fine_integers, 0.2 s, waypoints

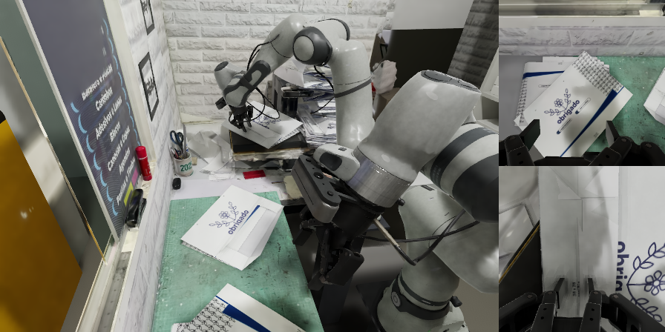R 305 -714 182, -34 -23 -91, -75 -52 41, 34. L 342 274 392, 45 0 -89, -1 -100 -1, 88. Camera 482 582 810, -12 -83 -55, -99 14 0
30459,-71441,18168,24389,-12873,-2734,3449,34166,27366,39166,-30506,150,-7274,8799

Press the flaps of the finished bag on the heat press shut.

31412,-70528,21266,24505,-12741,-2727,4251,34166,27366,39166,-30506,151,-7274,8800
